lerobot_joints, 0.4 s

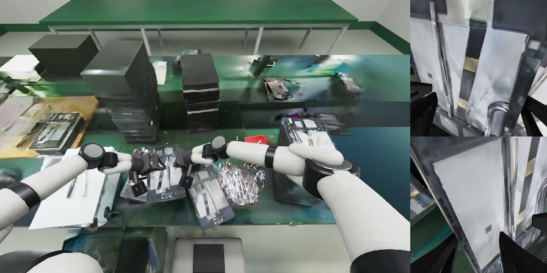R joints -58 16 -81 -79 -39 -23 -28, 411 130 116, 6 57 -82, 7 81 58, 43. L joints -39 72 -53 -101 -55 -47 -18, 384 224 124, 14 -47 -87, -22 85 -49, 87. Camera 115 15 751, 58 0 -81, 0 -100 -1
{"right_j1.pos": -58.4, "right_j2.pos": 16.4, "right_j3.pos": -80.6, "right_j4.pos": -78.9, "right_j5.pos": -39.2, "right_j6.pos": -22.7, "right_j7.pos": -27.9, "right_grip.pos": 47, "left_j1.pos": -38.8, "left_j2.pos": 71.5, "left_j3.pos": -53.1, "left_j4.pos": -101.0, "left_j5.pos": -54.6, "left_j6.pos": -47.3, "left_j7.pos": -18.5, "left_grip.pos": 97}

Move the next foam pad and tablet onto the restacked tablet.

{"right_j1.pos": -55.2, "right_j2.pos": 4.1, "right_j3.pos": -76.9, "right_j4.pos": -71.7, "right_j5.pos": -38.2, "right_j6.pos": -19.7, "right_j7.pos": -31.9, "right_grip.pos": 47, "left_j1.pos": -37.0, "left_j2.pos": 65.5, "left_j3.pos": -43.6, "left_j4.pos": -87.6, "left_j5.pos": -66.6, "left_j6.pos": -61.5, "left_j7.pos": -6.1, "left_grip.pos": 96}
